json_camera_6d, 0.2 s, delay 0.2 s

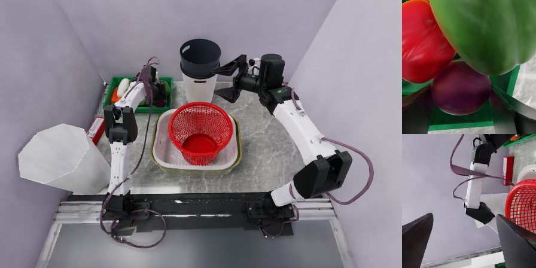R 57 -192 666, -82 -36 45, 16 61 77, 86. L -234 -184 1045, 7 2 100, 98 -17 -7, 67. Camera 864, 2 -51 -86
{"right": {"position": [0.057, -0.192, 0.666], "rotation": [0.550, -0.706, 0.446, 0.158, 0.613, 0.774], "gripper": 0.086}, "left": {"position": [-0.234, -0.184, 1.045], "rotation": [-0.172, -0.985, 0.028, 0.982, -0.174, -0.071], "gripper": 0.067}}

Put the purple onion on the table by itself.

{"right": {"position": [0.057, -0.192, 0.666], "rotation": [0.550, -0.706, 0.447, 0.159, 0.614, 0.773], "gripper": 0.085}, "left": {"position": [-0.231, -0.205, 1.000], "rotation": [-0.159, -0.981, -0.113, 0.984, -0.149, -0.099], "gripper": 0.027}}
